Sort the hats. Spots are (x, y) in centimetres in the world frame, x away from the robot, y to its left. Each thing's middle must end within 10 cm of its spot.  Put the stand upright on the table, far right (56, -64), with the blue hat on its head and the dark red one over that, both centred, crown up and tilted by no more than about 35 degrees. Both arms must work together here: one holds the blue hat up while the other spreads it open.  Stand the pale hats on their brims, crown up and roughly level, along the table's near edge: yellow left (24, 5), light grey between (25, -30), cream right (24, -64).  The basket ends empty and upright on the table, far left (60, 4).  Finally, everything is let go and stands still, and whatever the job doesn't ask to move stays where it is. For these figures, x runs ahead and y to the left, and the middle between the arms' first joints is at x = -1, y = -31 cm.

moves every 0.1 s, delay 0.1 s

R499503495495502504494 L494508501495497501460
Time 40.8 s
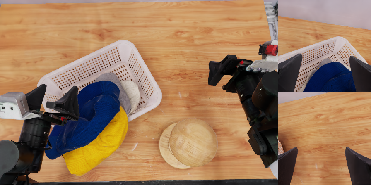C574 R559644316494535594598522498087 L447636296510503599596475491087

R498507490491504508494 L488516502489494502460
R497512480483508516495 L477531504479488504472
R495512474477511523500 L466539506472482505500
R494511468473514529500 L457543507467477505500
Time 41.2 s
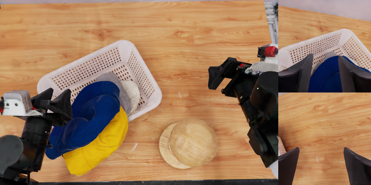C574 R559649312495545589596527491081 L445643295506516599597477498047

R492514463469516532500 L453550506463474506500
R491521458465517534500 L454551502463475506500
R489525455462517536500 L457547499465476506500
R488526453461517536500 L463536497472480505500
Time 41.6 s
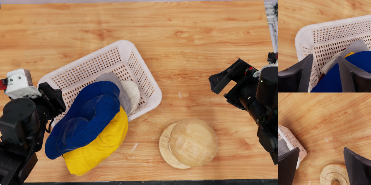C574 R558653304493567574583545467081 L433660298483551585596488526047

R486524453461517537500 L468527497477482505500
R484520453462517537500 L474517497483486504500
R482517454462516537500 L479509499488488504500
R481515454463516537500 L485500500494491503500
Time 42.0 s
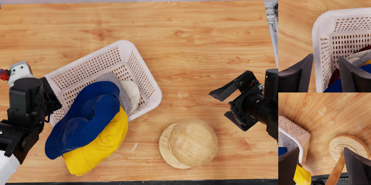C574 R559662292480586547559549436081 L426671297470570565591500541047

R480515453463516538500 L489494502498493502500
R480516452462515538500 L491491502501495501500
R479518450461515538500 L492489504502496501500
R480514454463514536500 L493489505502496501500
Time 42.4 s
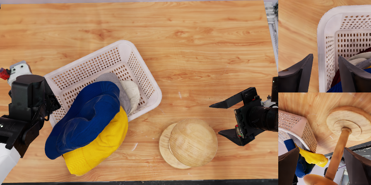C574 R558669281459588523531537413081 L424672296468573560590503544047

R480510458467513534500 L494489505502496501500
R482504465472511530500 L494491505503497501500
R483501470475510526500 L495495503502497501500
R485497476480507521500 L497500500
